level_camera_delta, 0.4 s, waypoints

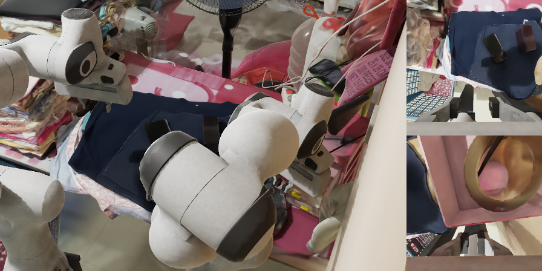R 196 985 792, -20 97 -15, 73 4 -69, 12. L -283 908 996, 0 100 -1, 98 0 -22, 41. Camera 1228, 0 72 70, 100 0 0

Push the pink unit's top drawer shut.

R525511524508497488499 L500500499501501500502
